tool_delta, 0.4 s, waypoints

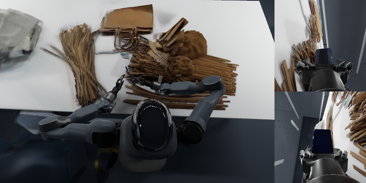R -64 1051 474, -94 7 34, 10 99 7, 82. L -124 1043 484, 45 18 88, 17 -98 12, 101. Camera 1215, -2 95 33, 100 2 0

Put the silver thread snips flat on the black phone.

R480518475476493465459 L496465458535495518485
